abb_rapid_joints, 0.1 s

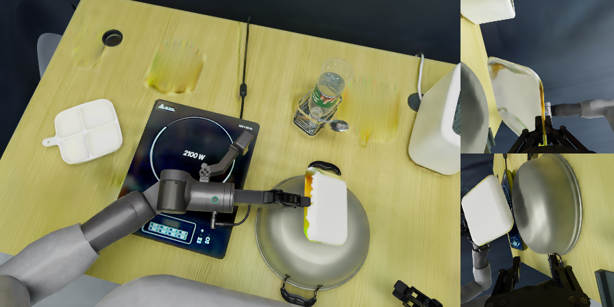R joints -51 102 -31 -98 129 5 63, 213 -303 130, 46 81 -38, -18 -33 -93, 41. L joints -7 32 40 -101 -109 40 -12, 319 -80 215, 18 -98 2, -9 0 100, 3. Camera 131 21 884, 34 9 -93, 25 -97 0
T_ROB_R: MoveAbsJ [-50.9,101.8,-31.1,-98.4,129.5,5.3,62.8], vmax, fine, tool0;
T_ROB_R: g_MoveTo 40.5;
T_ROB_L: MoveAbsJ [-6.8,32.4,40.2,-100.6,-108.5,39.5,-12.4], vmax, fine, tool0;
T_ROB_L: g_MoveTo 3.5;

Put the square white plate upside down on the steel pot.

T_ROB_R: g_MoveTo 40.3;
T_ROB_L: MoveAbsJ [-6.3,30.5,40.9,-99.7,-109.3,39.3,-11.6], vmax, fine, tool0;
T_ROB_L: g_MoveTo 0.0;
